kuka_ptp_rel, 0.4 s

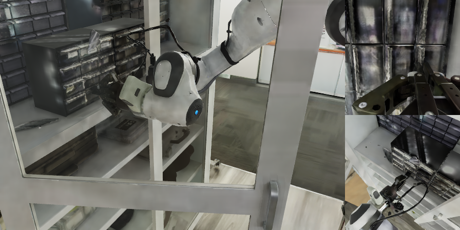R joints 19 36 -3 -91 -150 144 68, 847 205 45, 100 -2 -7, -7 0 -100, 7. Camera 166 807 412, 50 -74 -45, -83 -56 0

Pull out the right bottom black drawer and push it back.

PTP_REL {A1 -0.07, A2 0.04, A3 0.08, A4 0.14, A5 0.07, A6 0.09, A7 0.14}
GRIP(20.2)
